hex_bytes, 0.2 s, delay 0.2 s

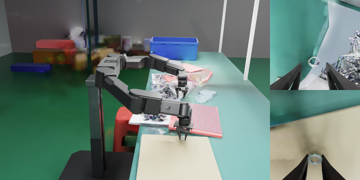R 271 771 1313, 0 100 0, 94 0 -33, 25. L 371 786 1988, 0 100 -1, -100 0 -1, 46. Base. Camera 811, 0 34 94, 100 0 0

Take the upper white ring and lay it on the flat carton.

7FD804803800800800CC07FF80480E800800800897800800800
